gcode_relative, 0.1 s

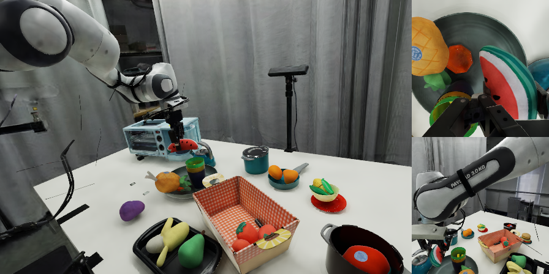R 686 223 164, 0 0 -100, 83 56 0, 51. Camera 186 -465 464, 66 68 -31, 67 -72 -16

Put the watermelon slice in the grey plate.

G91 G1 X-0.4 Y-0.5 Z-2.8 A0.0 B0.0 C0.0 S12.2
